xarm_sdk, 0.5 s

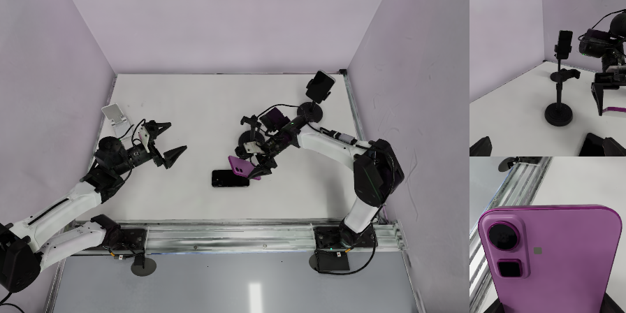R 210 -60 147, -32 70 -64, 94 32 -12, 72. L 262 164 270, 56 -82 -9, -83 -56 -5, 95. Camera -150 -24 948, 45 1 -89, -1 -100 -1
right.set_servo_cartesian([210.1, -60.0, 147.1, -169.0, -49.5, 100.6])
right.set_gripper_position(641)
left.set_servo_cartesian([261.8, 163.7, 269.7, -149.2, -84.1, -86.6])
left.set_gripper_position(846)

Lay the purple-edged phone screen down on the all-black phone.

right.set_servo_cartesian([225.9, -37.5, 131.7, -172.2, -24.0, 95.0])
right.set_gripper_position(275)
left.set_servo_cartesian([260.9, 187.5, 239.9, -182.1, -74.2, -57.0])
left.set_gripper_position(849)
